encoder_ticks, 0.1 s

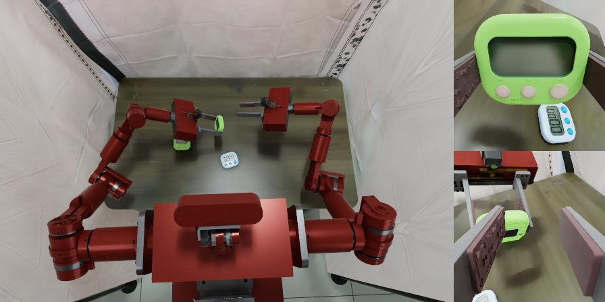R joints 134 -95 -75 -75 60 102 -52, 453 -82 217, 17 93 -32, 94 -25 -22, 38. L joints -120 -87 128 -96 -68 70 23, 419 10 156, -3 -90 -44, -93 -13 34, 68. Camera -16 -18 1202, 30 0 -95, -4 -100 -1
3571,973,1197,1191,2726,3212,1458,38,680,1059,3504,961,1270,2850,2312,68

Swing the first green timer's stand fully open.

3582,969,1198,1248,2757,3198,1380,38,683,1055,3478,993,1230,2836,2407,54
